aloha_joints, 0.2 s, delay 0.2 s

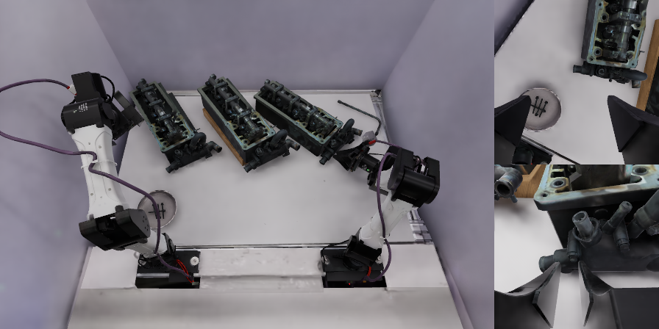R joints -26 112 36 56 -72 -11, 382 -312 65, 67 73 -11, 72 -68 -15, 21. L joints 17 85 106 -73 -5 -25, 317 404 311, 55 26 -80, 63 -75 19, 86. Camera -169 40 963, 49 0 -87, -1 -100 -1
[0.298, 1.491, 1.844, -1.273, -0.080, -0.428, 0.99, -0.454, 1.947, 0.623, 0.977, -1.263, -0.190, 0.24]

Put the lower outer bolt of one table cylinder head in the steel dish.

[0.298, 1.491, 1.844, -1.273, -0.080, -0.428, 0.99, -0.424, 1.977, 0.634, 1.021, -1.221, -0.155, 0.25]
